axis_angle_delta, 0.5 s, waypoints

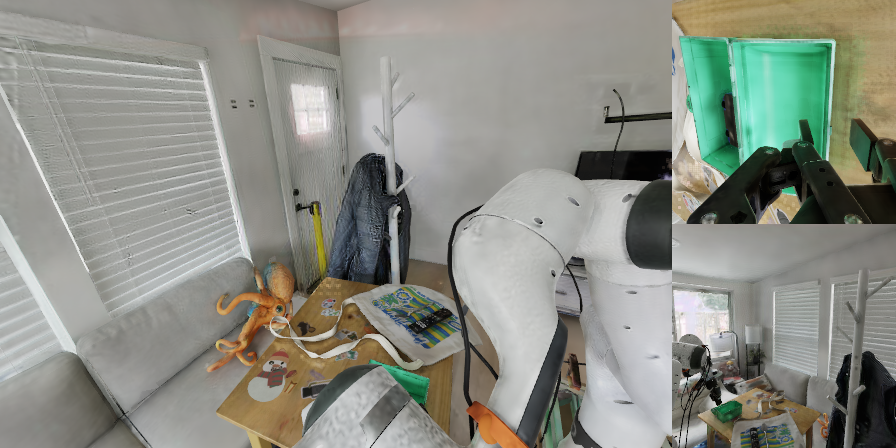R 388 290 43, 6 -64 -76, -6 76 -65, 34. Camera 242 572 604, 52 -78 -35, -85 -53 -9

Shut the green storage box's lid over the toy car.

position: 0.3 -2.9 -1.0; rotation: -0.80 0.59 0.08 1.1; gripper: 3.5
